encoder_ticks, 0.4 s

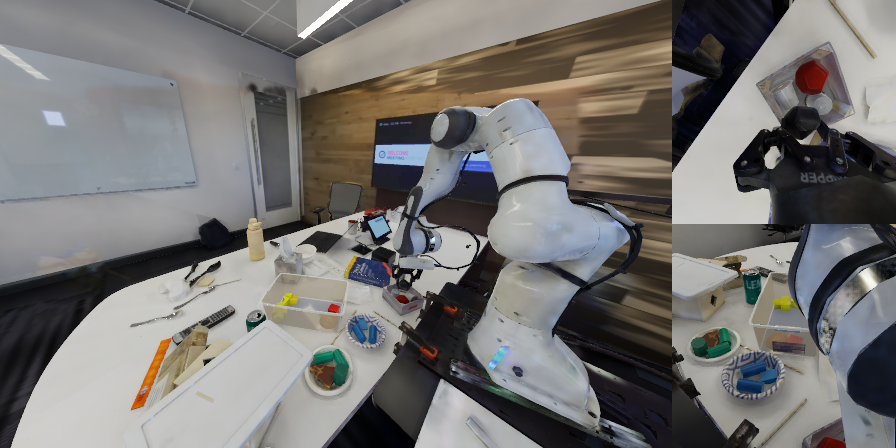R joints -35 37 -1 -142 1 179 16, 352 -257 72, -1 -1 -100, 80 60 -1, 59. Camera 81 547 649, 63 -70 -34, -74 -68 3
1652,2472,2038,437,2059,4087,2229,59

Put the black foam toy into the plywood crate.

1640,2479,2048,444,2062,4089,2221,74
